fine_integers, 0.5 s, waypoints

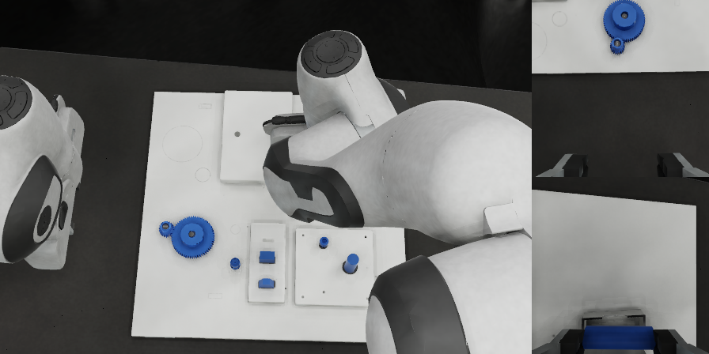R 589 -108 47, 1 -15 -99, 3 -99 15, 48. L 466 261 118, 0 0 -100, -100 -2 0, 48. Camera 147 -15 1021, 38 2 -92, 5 -100 0
58939,-10763,4669,29905,461,181,4788,46621,26083,11757,22352,-22010,-32,4782

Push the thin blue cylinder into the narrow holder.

59099,-10574,3107,29908,461,167,3695,46641,26088,11741,22350,-22007,-40,4976
